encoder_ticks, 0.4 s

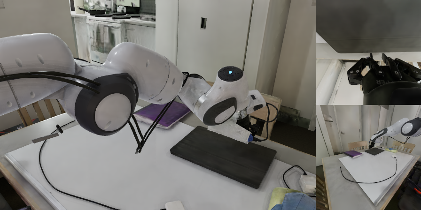R joints -10 81 1 -41 15 153 -26, 896 -136 24, 52 4 -85, -6 100 1, 41. Camera 71 -466 535, 67 61 -42, 68 -74 0
1936,2971,2058,1578,2214,3787,1750,41

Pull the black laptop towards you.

1936,2980,2060,1583,2214,3803,1758,40
